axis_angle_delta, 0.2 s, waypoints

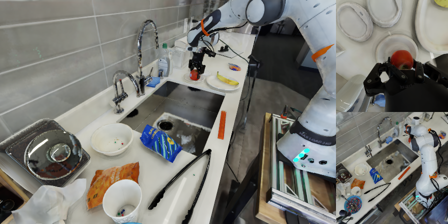R 592 -410 199, 0 3 -100, -88 48 2, 70. Camera 272 637 677, 35 -72 -60, -88 -48 6

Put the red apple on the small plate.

position: 0.5 -0.5 0.0; rotation: -0.86 -0.01 -0.52 1.9; gripper: 5.3
